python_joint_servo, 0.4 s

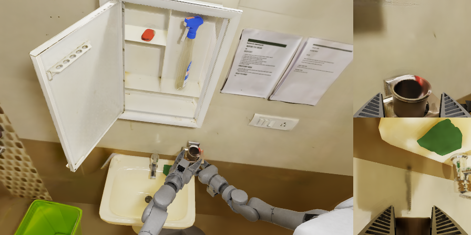R joints -70 -33 -49 -74 -146 -19 17, 558 -126 144, 90 25 -35, -27 96 -1, 56. L joints 67 23 42 -82 -17 -3 -10, 534 -103 225, 65 -70 -29, -73 -68 0, 85. Camera -5 332 1257, 58 -32 -75, -31 -94 16
right.servo_j([-1.223, -0.571, -0.853, -1.300, -2.547, -0.327, 0.300])
right.gripper.move(0.056)
left.servo_j([1.166, 0.403, 0.729, -1.437, -0.302, -0.055, -0.178])
left.gripper.move(0.085)

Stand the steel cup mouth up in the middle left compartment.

right.servo_j([-1.231, -0.573, -0.849, -1.305, -2.541, -0.322, 0.304])
right.gripper.move(0.051)
left.gripper.move(0.086)
